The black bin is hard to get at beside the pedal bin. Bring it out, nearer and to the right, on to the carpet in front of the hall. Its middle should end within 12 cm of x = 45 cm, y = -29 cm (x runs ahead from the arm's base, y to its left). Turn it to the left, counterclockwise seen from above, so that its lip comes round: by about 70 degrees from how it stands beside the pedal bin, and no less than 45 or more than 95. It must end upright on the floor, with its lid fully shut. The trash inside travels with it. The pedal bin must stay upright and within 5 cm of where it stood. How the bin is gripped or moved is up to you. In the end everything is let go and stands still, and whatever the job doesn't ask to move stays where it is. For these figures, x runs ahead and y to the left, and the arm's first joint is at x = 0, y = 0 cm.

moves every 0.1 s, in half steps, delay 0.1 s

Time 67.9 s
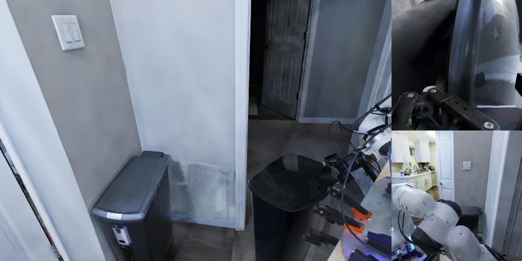C526 R639685462418557502446421528087e675547396

R514528501
R510522499
R506514499
R504506498
R502502496
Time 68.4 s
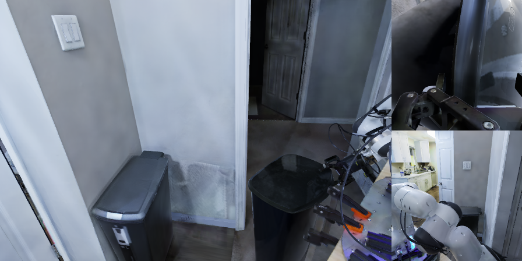C526 R641689463419559503444422529087e674550397

R500498496
R500496496
R498496496
R498496496
R498496496
R498496496
R498496496
R500496498
R500496498
R520484496
R539472492
R556446493
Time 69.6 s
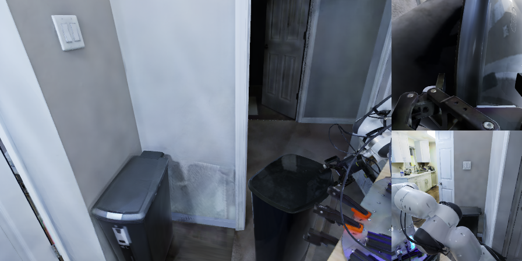C526 R641689462419559502444422529087e674549396

R566420492
R559386490
R551360485
R534336481
R522322478e511324485
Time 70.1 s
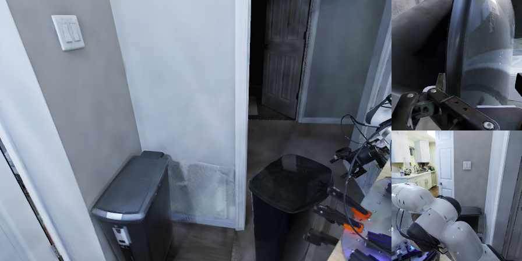C526 R653675463419558504445422529087e678539394

R508330477e500330482
R498344476
R494394474
R492440475
R494474476
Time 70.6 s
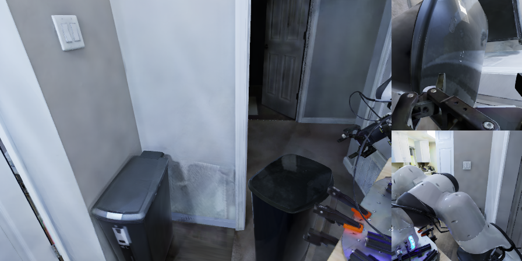C526 R655649463419559503444422529087e679517392

R494490482
R497496488
R500494496
R502492500
R502492504
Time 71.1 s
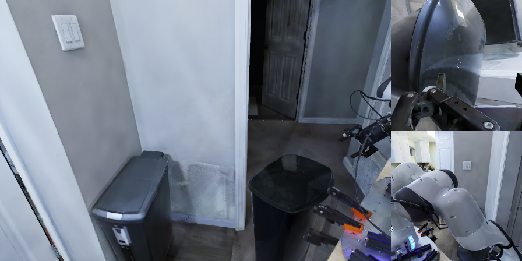C526 R654647460419558502445422530087e679513392

R502494504
R500498504
hold
R496502502
R496504502
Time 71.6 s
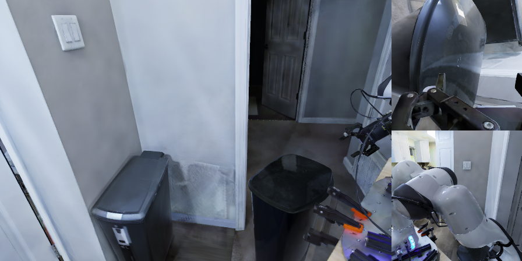C526 R655646460419559502444423530087e679512391

R498502502
hold
hold
hold
hold
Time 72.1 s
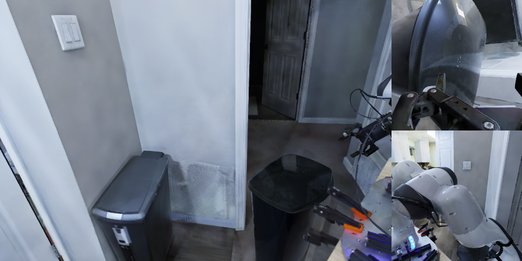C526 R654646460419559502444423530087e679512391

hold
hold
hold
hold
hold
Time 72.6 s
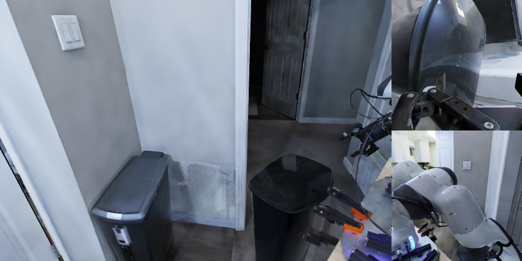C526 R655646460419559502444422529087e679512391

hold
hold
hold
hold
hold
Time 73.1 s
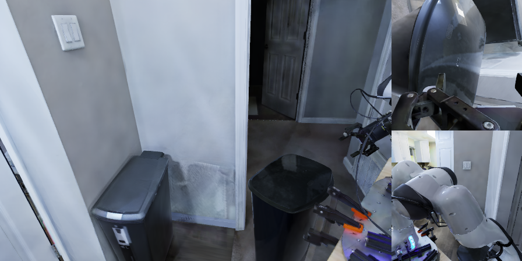C526 R655646460419559502444422529087e679512391

done
